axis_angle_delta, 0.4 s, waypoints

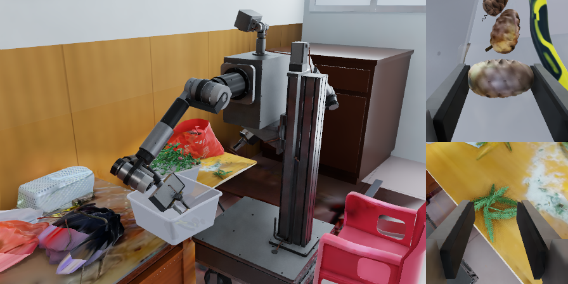R 273 -255 131, 52 54 -66, 73 -69 1, 26. L 148 348 46, -56 -32 -76, -7 94 -34, 36. Camera -795 1445 896, 55 -76 -34, -81 -59 0

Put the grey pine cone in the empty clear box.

right position: 0.0 0.0 0.0; rotation: 0.63 0.35 0.70 0.1; gripper: 2.6
left position: 0.0 0.0 0.0; rotation: -0.07 -0.40 -0.91 0.4; gripper: 4.9
